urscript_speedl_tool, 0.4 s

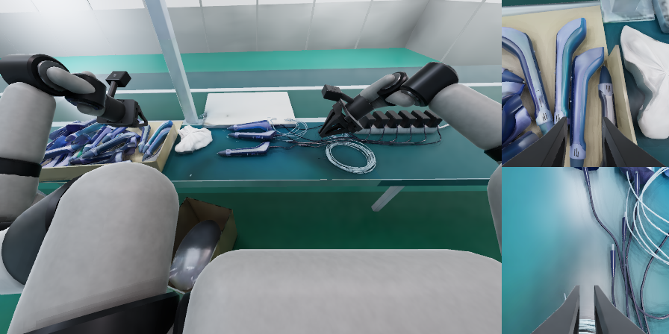R 220 316 442, -60 79 8, 13 0 99, 11. L -354 281 468, 6 77 64, 100 0 -9, 27. Base. Camera 402, -2 72 69, 100 2 0

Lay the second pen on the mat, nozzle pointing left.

speedl(in_tool([-0.011, 0.027, 0.033, 0.00, 0.00, 0.04]), a=5) # right
rq_move(223) # right
speedl(in_tool([-0.010, -0.002, 0.064, 0.01, -0.02, 0.00]), a=5) # left
rq_move(178) # left
set_base([0.001, 0.000, 0.000])
